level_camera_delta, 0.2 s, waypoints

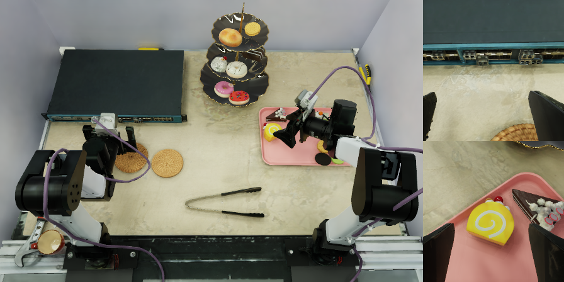R 237 868 521, -75 36 56, 60 1 80, 72. L -291 900 512, 0 23 97, 100 3 -1, 88. Camera 954, 1 88 47, 100 -1 0

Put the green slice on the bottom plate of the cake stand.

R489515508500500500501 L500500500500500500500
